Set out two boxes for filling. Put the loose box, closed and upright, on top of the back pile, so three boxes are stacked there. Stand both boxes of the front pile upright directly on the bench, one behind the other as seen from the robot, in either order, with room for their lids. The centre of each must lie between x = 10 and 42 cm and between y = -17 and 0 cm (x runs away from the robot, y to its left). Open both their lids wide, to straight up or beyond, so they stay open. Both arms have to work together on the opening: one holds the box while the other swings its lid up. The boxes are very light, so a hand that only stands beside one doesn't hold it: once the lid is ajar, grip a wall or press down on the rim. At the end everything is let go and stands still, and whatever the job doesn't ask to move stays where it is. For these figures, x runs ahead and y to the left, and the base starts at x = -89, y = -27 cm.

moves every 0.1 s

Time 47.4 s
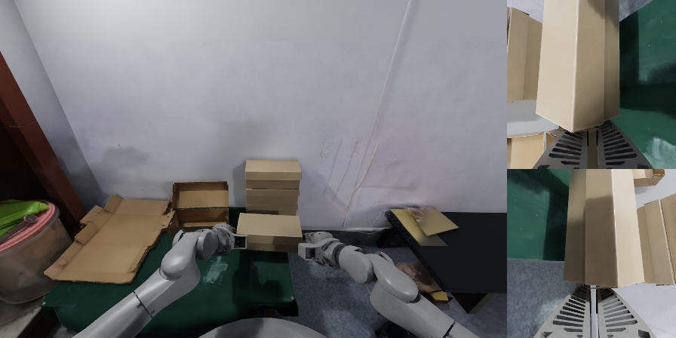C530 R546664391474558577503421561010e595605245 L479664394522569569496571430015e412596268 E500530

R472505456499496501500 L481504448499498500500
R465504465499496501500 L474504457
R459505470499496500500 L469504464499499500500
R452503480499497500500 L463505471498499500500
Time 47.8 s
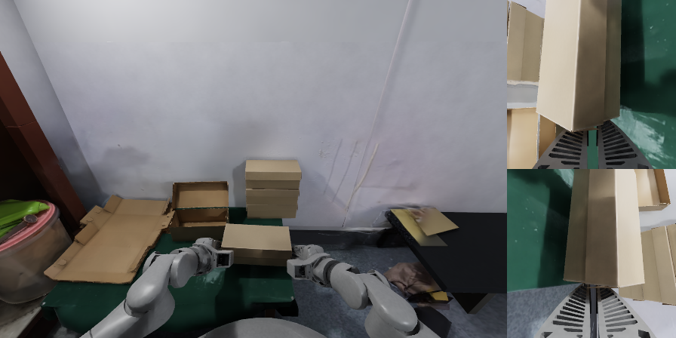C530 R532665378471559575499421561010e593606237 L465664380519569570499571430015e403594253 E500530

R448503487 L458506477498499499500
R443499496500498502500 L454506482
R441499500500497502500 L452508484499500500500
R440499501 L451509485
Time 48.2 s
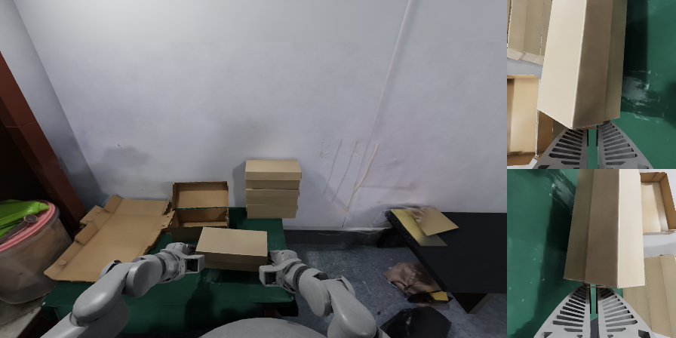C530 R510666375468559574498422562010e582610240 L443663377517569571501572430015e393585242 E500530

R439499501500498501500 L451510485498500500500
R439499501500498501500 L450510485498500500500
R439499501500498500500 L451510486498500499500
R443503500500498501500 L454513487498500499500
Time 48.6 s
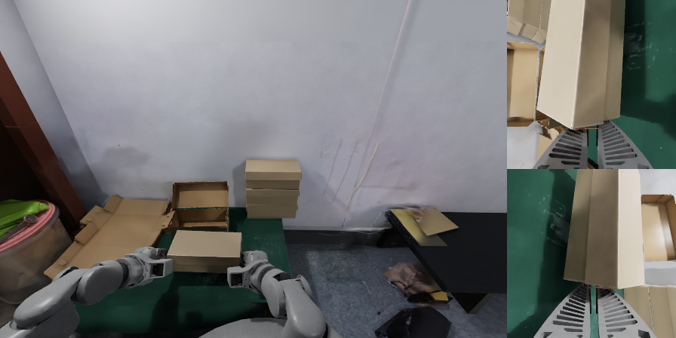C530 R486668375466559573496422562010e567612245 L420665374515569571503571430015e387576235 E500530

R447506501 L458516489
R458513501 L470520492
R468516501 L479522495
R482515499 L492518497
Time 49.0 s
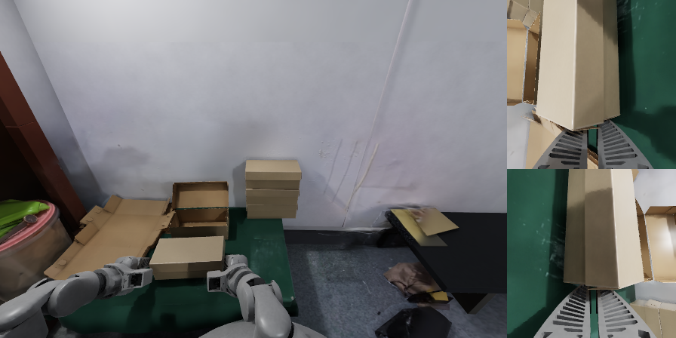C530 R473673375466559573497421562010e555612247 L407673371515570570503570429015e385574234 E500530

R490512498 L500512500
R497507498 L501505501
R500503498 L500500501
R505502498 L495499500
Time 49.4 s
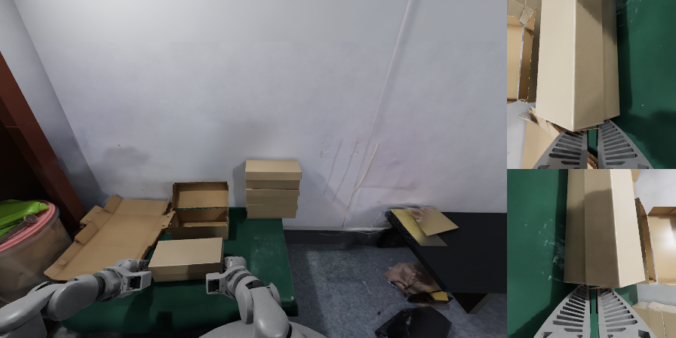C530 R472675376465558573497421561010e555612247 L406676371516570570503570429015e386574235 E500530

R511501498 L489498499
R509502498 L490498500
R503504497 L497501499
R500503497
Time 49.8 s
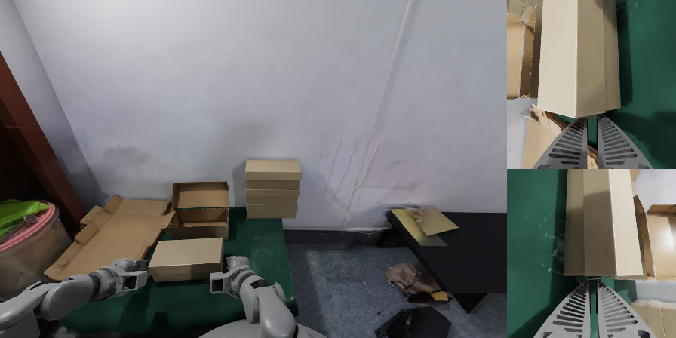C530 R475675375465558573497421561010e557612247 L403675371516570570503570429015e385573235 E500530

R500503498
R500503498
R500503498
R501503498
R501502499
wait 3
R501497493500499499500 L500498492502499500500
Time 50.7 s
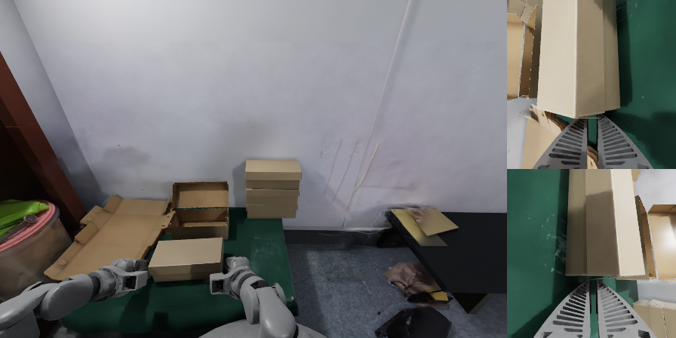C530 R475675375465559572496422562010e557612246 L403675371516569570503571429015e385573234 E500530

R502493487 L501496485
R503484473 L503495466504499499508
R506478461 L503491453506500499508
R503477459502499499495 L513498445507501499515
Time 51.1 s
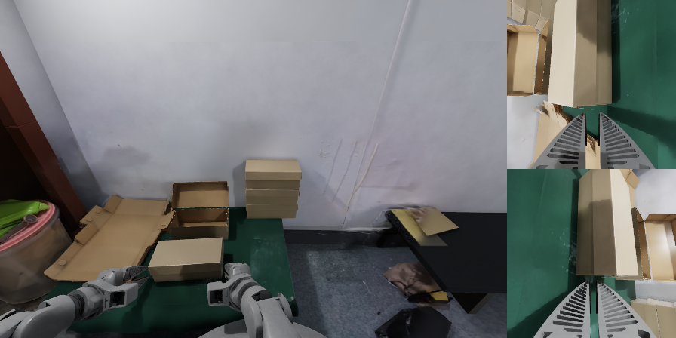C530 R475669363464559572495421562008e562612239 L404669360516562577505577437024e385570222 E500530

R501477463503498499495 L520497451510502500511
R493478475505496497494 L531494470515502501518
R487479486506494495500 L539493487519503501514
R483478496508494494500 L542489502522503502520
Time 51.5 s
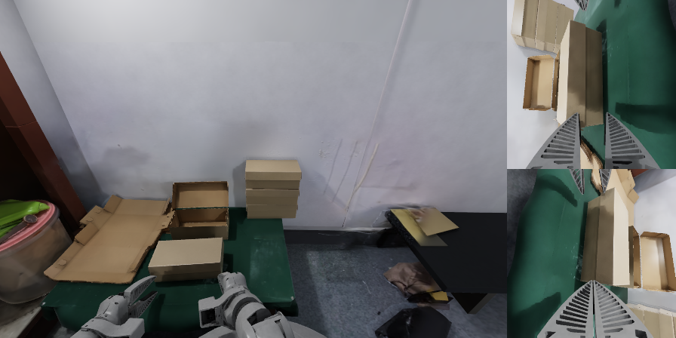C530 R472661353462556573486418556000e566612233 L418666350519542589501590457046e391574210 E500530

R481476502510493494500 L540488510523502503515
R482480502508494495500 L531488513520500503515
R486484503507495496500 L523489513517499503510
R489487503505497498500 L515492510512499502508
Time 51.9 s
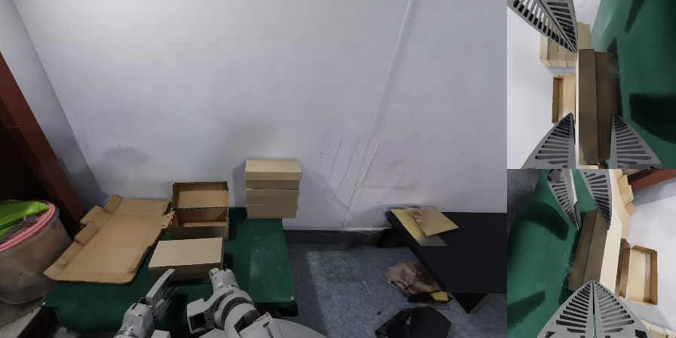C530 R465655353460552575477415547000e565612235 L432662353520518596498598482065e399586211 E500530

R493490503504498498500 L507494507507499502500
R496493502 L502496504503500502500
R498496502 L500499502
R499496501 L499499502
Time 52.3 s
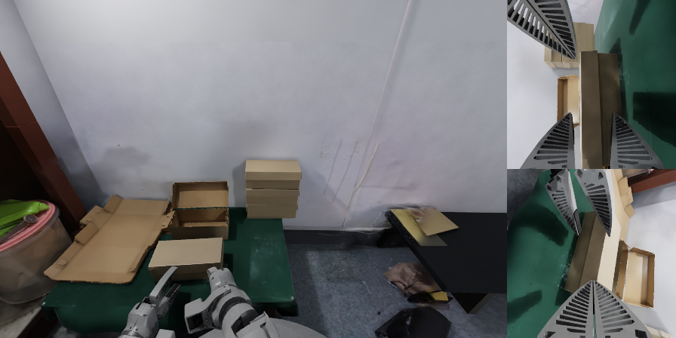C530 R464654353460551576475414545000e565612236 L434661354520515597497599486067e401588212 E500530

R499496501
R498495502
R498495502
R499497501
hold
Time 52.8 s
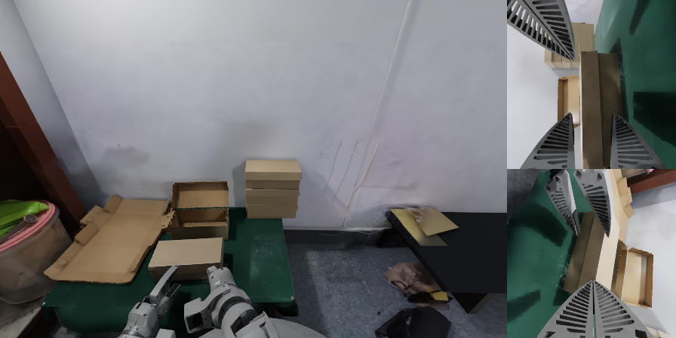C530 R464653353460551576475414544000e565612236 L434661354520515597496599486067e401588213 E500530

hold
L499500503
L499500505
L499500510
L499501515
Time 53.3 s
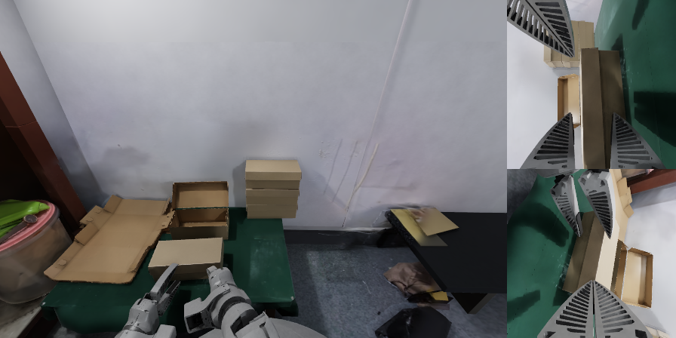C530 R464653353460550576475414544000e565612236 L433661357519515597495599486067e401589214 E500530

L499499517
L500498517
L501494510
L501489504
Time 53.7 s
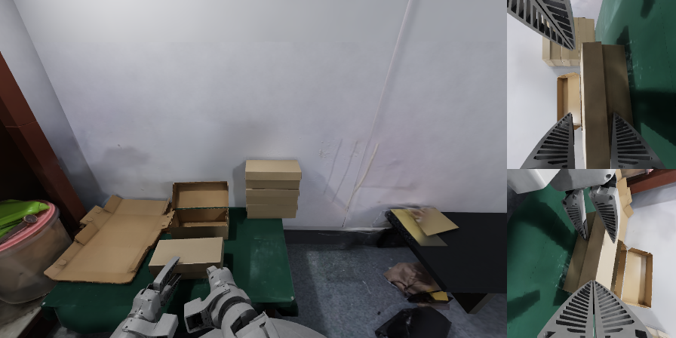C530 R464653353460550576475414544000e565612236 L433659363520515597495599486067e401590217 E500530

R500499500 L501480499
R500499501 L500477496
R500499505 L501473496
R500498509 L501470498
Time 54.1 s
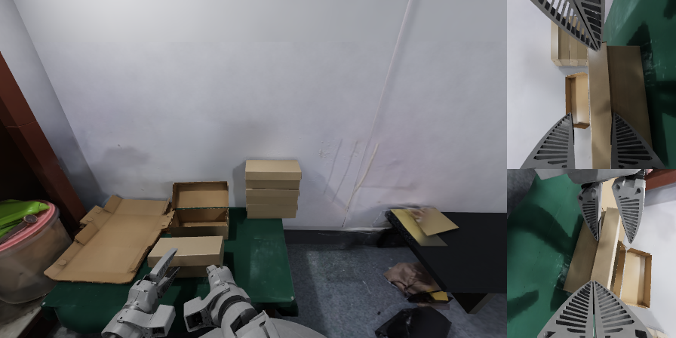C530 R464652354459550577475413543000e564612237 L433648363520514597495599486067e398586213 E500530

R500500516 L501470501
R499502519 L501471503
R498502523 L501476504
R498501526 L502481505
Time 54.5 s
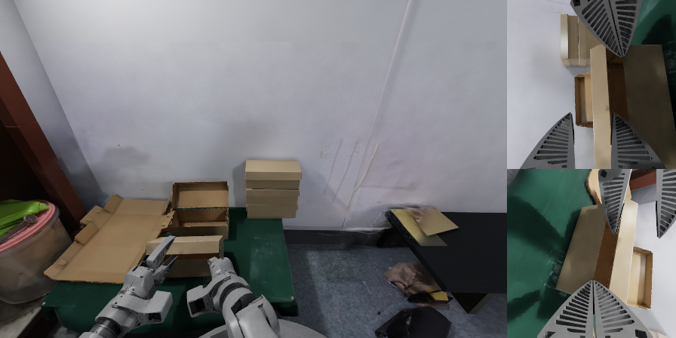C530 R464653362460550576475414543000e562612242 L433637365520514597495599486067e396581211 E500530

R498503524 L501490502
R498504521 L501497500
R499507514
R499509508
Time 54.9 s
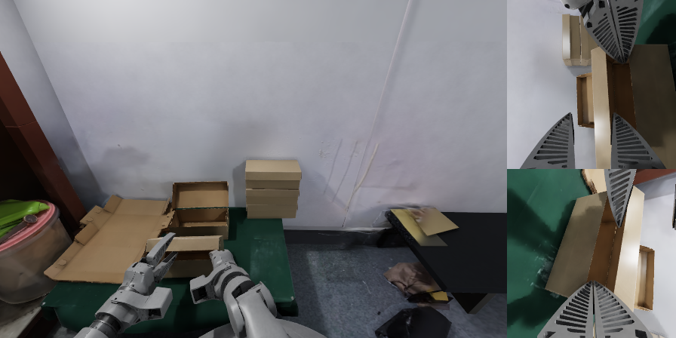C530 R463655369459550577475413543000e560612246 L433636365520514597495599486067e395581211 E500530

R500509502 L500508496
R500508500 L500516493
R501506499 L500517493
R501506498 L502512495
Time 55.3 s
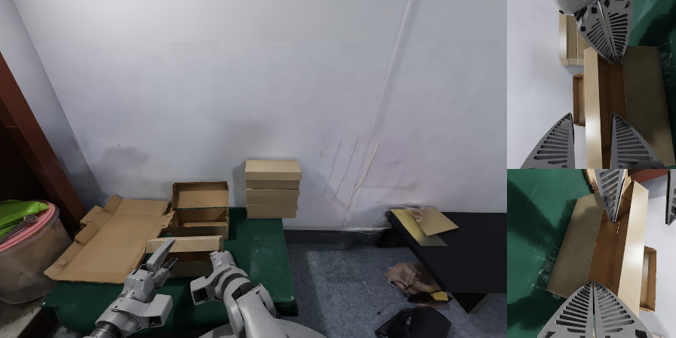C530 R463657369459550577475413543000e560612246 L432641363519515597496599486067e396582211 E500530

R500505498 L502506498
R501505498 L501502499
R501504498
R501504498 L502500499
R501505498
R501505498
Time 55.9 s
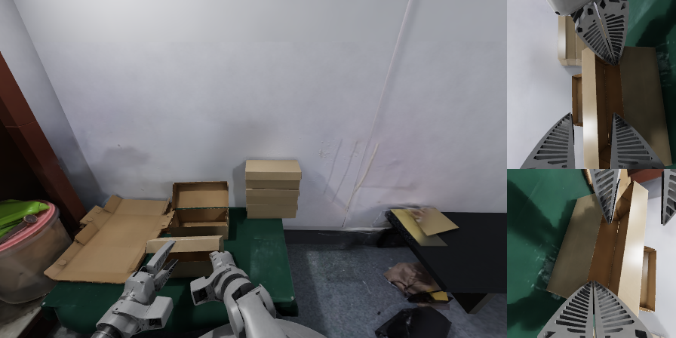C530 R463657369459549577475413542000e559612246 L433642363519515597496599486067e396582211 E500530

R501504498
R501504498
R501504498
R501504498
R501504498
R501504498
R501504498
R501504498 L500500505
R500504498 L499499511500501499500
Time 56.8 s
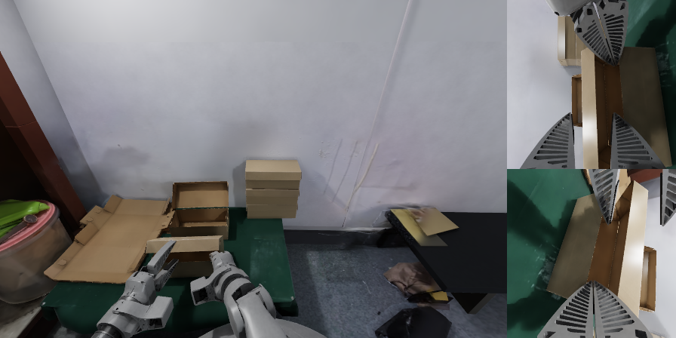C530 R463657369459549577475413543000e559612246 L433642364520515597496599486067e396582212 E500530

R500504498 L499487517
R501504498 L498475519
R501504498 L500467524
R501504498 L499467527
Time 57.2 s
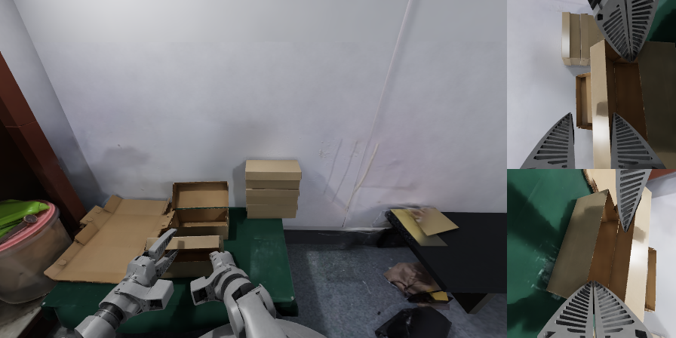C530 R463657369459549577475413543000e559612246 L432634371521516597496599485067e395582215 E500530

R501504498 L498470533
R501504498 L498475537
R501504498 L498480540
R501504498 L496486541
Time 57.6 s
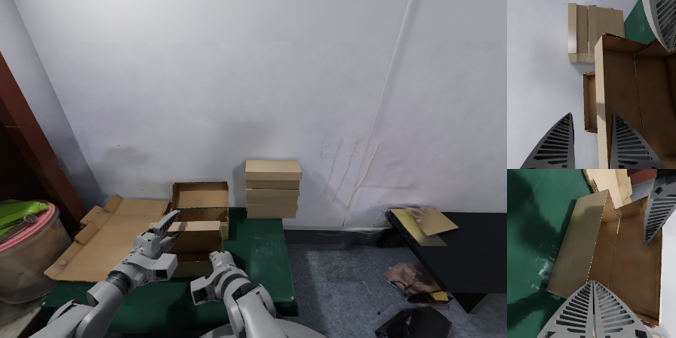C530 R463657369459549577475413543000e559612246 L432627385521515597496599485067e394584224 E500530

R501504498 L495491542
R501504498 L496495543
R501504498 L497498537
R501504498 L496500531
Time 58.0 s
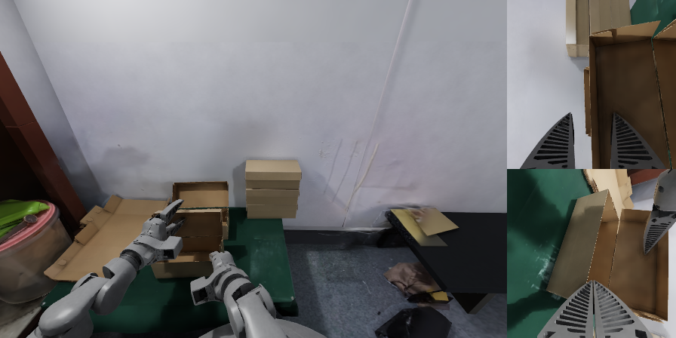C530 R463657369459549577475413543000e559612246 L431628399521515597496599485067e395587236 E500530

R501504498 L498499518
R501504498 L499495508
R501504498 L501497502
R501504498
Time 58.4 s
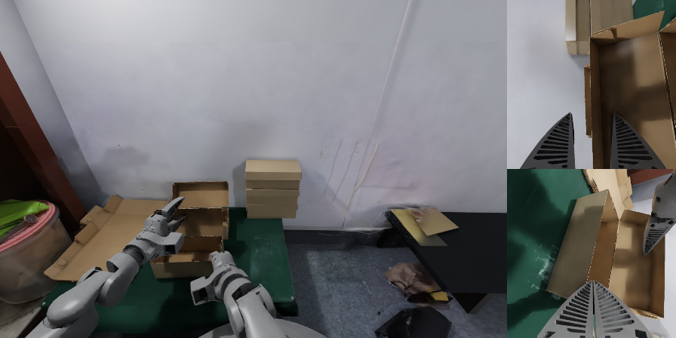C530 R463657369459549577475413543000e559612246 L431628402521514597496599486067e395588239 E500530

R501504498
R501504498
R501504498
R501504498
R501504498
R501504498
R501504498
R501504498
R501504498
R501495493498501501500 L500499489
R501487489 L500499479
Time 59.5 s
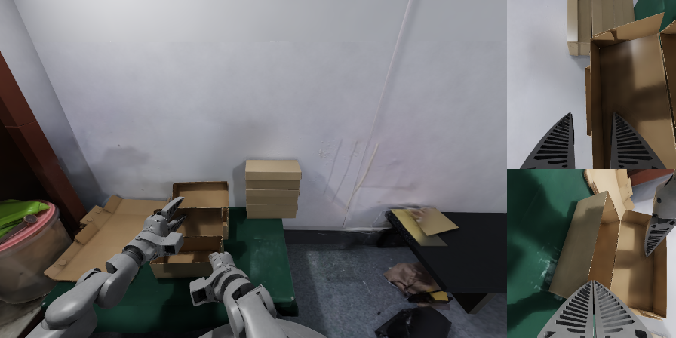C530 R463656367459551576476414544000e560612245 L431627400521514597497599486067e395588237 E500530

R502480485 L501503461
R502479481501502500500 L502506449
R506481479500502500515 L502509441499501501507
R508482479500501500515 L501509440499501501507
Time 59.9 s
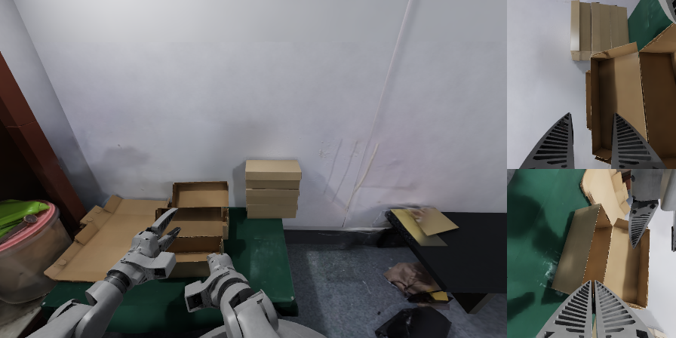C530 R464648360460551576476414545007e562612240 L431627381521513597497599488071e393582221 E500530

R517477481501500500540 L497504440499500501525
R524474482500500500540 L492498440498500501522
R527475485500501500540 L491496446498500501530
R525477487501501500540 L494497451498501500521
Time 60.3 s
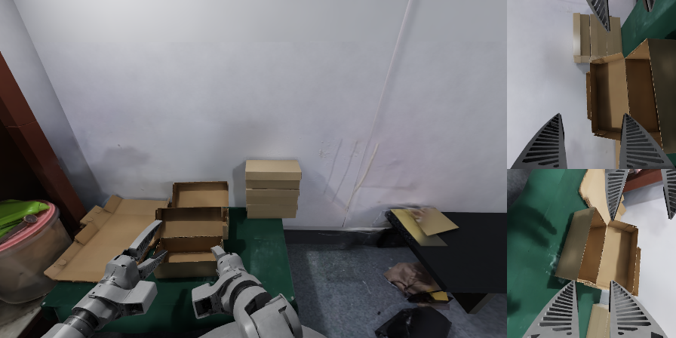C530 R472638352460551576476414545065e570612236 L426624361520513597496599487107e392572205 E500530

R519484491501501500540 L497498466499501500517
R513490495500500500540 L499501477499501500509
R507495499500500500532 L500499489
R502498500500500500517 L502500495
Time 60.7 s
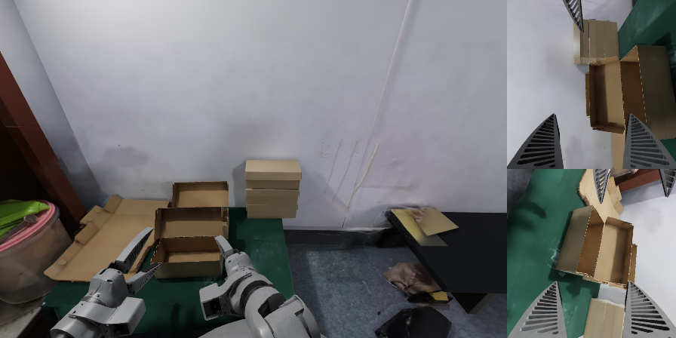C530 R476635351460550577476414544115e574612234 L425624353521514597496599486119e392566199 E500530

R500500499500500500506 L502499499
L502498499
L502498499
L502499500
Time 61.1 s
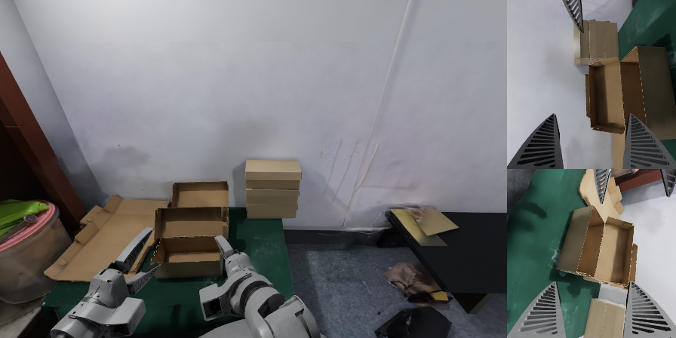C530 R476635351460551577476414545117e574612234 L426624353521514597496599486119e392566199 E500530

hold
hold
hold
hold
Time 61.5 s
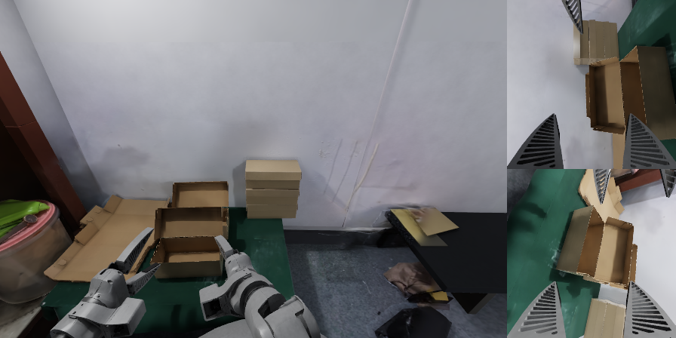C530 R476635350460551577476414545117e574612234 L426624353521514597496599486119e392566199 E500530

hold
hold
hold
hold
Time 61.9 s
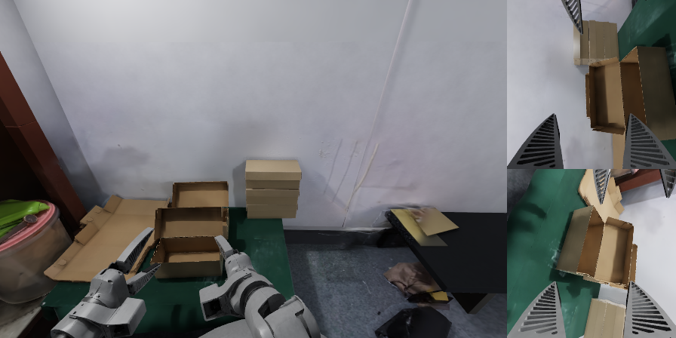C530 R476635350460551577476414545117e574612234 L426624353521514597496599486119e392566199 E500530

hold
hold
hold
hold
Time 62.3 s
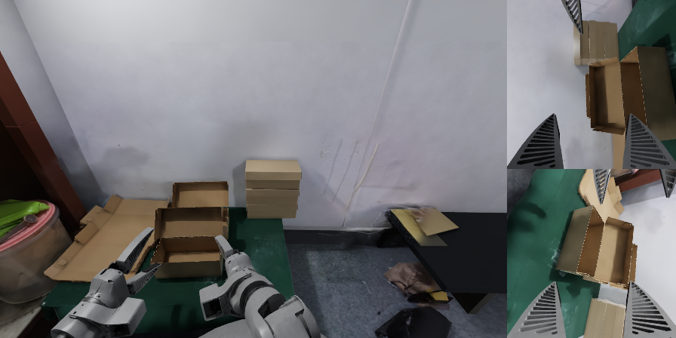C530 R476635351460550577476414545117e574612234 L426624353521514597496599487119e392566199 E500530

done
